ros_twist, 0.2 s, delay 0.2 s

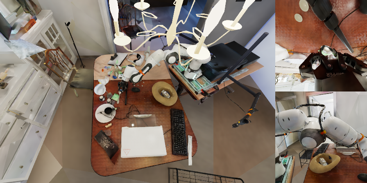R 850 -193 46, 53 17 -83, -32 95 -1, 52. Camera 991 578 1195, -24 -49 -84, -90 43 0

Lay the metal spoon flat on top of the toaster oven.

twist: {linear: {x: -0.002, y: 0.001, z: -0.003}, angular: {x: 0.00, y: 0.00, z: 0.00}}
gripper: {position: 0.011}
